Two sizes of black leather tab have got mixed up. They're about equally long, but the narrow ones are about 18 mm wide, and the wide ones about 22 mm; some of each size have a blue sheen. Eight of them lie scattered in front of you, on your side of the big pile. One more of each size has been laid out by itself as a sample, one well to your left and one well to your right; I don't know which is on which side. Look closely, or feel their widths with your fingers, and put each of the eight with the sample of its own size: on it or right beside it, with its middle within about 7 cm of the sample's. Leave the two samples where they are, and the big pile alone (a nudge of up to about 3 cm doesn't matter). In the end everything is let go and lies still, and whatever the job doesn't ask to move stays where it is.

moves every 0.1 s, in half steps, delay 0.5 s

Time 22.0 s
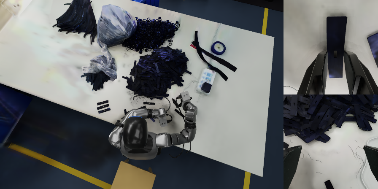C571 R561747329468565569592505538082e569732261 L530784299500600500403500475020e488721291

L498450496
L501476490
L500496496
hold
hold
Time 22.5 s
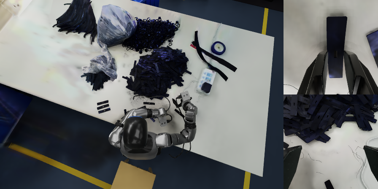C571 R561747329468565569592505538082e569732261 L529780300499600501403499475020e487720292

hold
L468498506500488500490
L438496508500476500490
L396494509500460500490
L376494498500452500490
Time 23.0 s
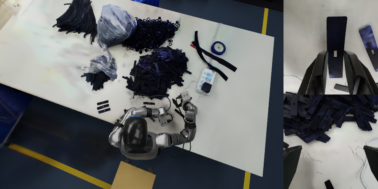C571 R561747329468565569592505538082e569732261 L530777299499600500403499475020e485716294

L362492497498446500490
L359494495498444500490
L360496499498444500490
L360496501498446500490e370508481
L362496503500446500490e373508462
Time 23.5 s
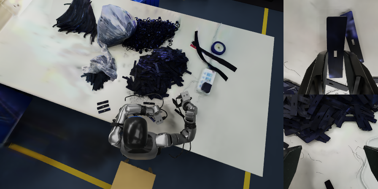C571 R561747329468565569592505538082e569732261 L513776304499600501412500452020e472713299

L364496509502448500490
L363496515504446500490
L367500513502448498490
L366506509498448500490
L361510513498446500490
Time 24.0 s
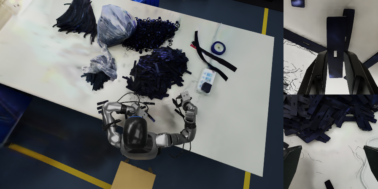C571 R561747329468565569592505538082e569732261 L476775306498600498450497414020e441711296

L359516515498446500490
L361520515500446500490
L381528514500454500490
L399532513500458500490
L436534508500470500490
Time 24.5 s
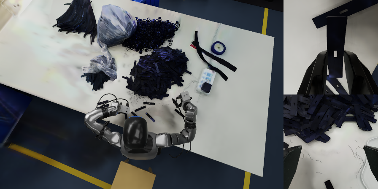C571 R561747329468565569592505538082e569732261 L448774309499600499489499401020e422710283

L460530505500478500490
L486520499498490500514
L492510499498496500510e498512496
L496504496500500500507e498510494
L498498504
